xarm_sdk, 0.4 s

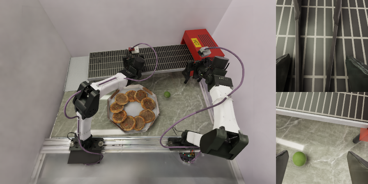R 366 -319 294, 85 28 -44, 31 -95 -1, 80. L 490 21 225, 96 14 -26, 15 -99 3, 76. Camera -121 -3 856, 51 -1 -86, -1 -100 1
right.set_servo_cartesian([366.5, -318.7, 293.5, -178.2, -63.7, 16.3])
right.set_gripper_position(800)
left.set_servo_cartesian([490.1, 20.6, 224.8, 173.6, -75.0, 14.9])
left.set_gripper_position(755)

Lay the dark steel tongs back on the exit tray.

right.set_servo_cartesian([366.3, -318.5, 293.3, -178.0, -63.6, 16.1])
right.set_gripper_position(811)
left.set_servo_cartesian([490.0, 21.1, 227.0, 174.0, -74.5, 14.3])
left.set_gripper_position(220)
